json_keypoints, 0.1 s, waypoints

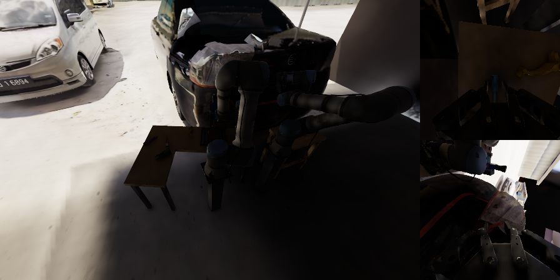R 362 -235 968, 79 52 -32, 6 45 89, 42. L 321 -84 525, -2 -4 -100, -96 28 1, 37. Camera -509 482 1448, 66 -24 -71, -35 -94 0
{"right": {"points": [267.1, -297.3, 1006.8, 360.0, -248.5, 940.8, 363.8, -220.6, 995.7]}, "left": {"points": [322.7, -79.6, 644.4, 293.2, -76.3, 524.7, 348.1, -92.5, 524.4]}}

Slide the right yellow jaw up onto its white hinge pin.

{"right": {"points": [266.1, -297.1, 1006.4, 359.2, -248.6, 940.5, 363.2, -220.8, 995.6]}, "left": {"points": [323.2, -79.9, 643.9, 291.5, -76.0, 524.2, 351.0, -93.6, 523.9]}}
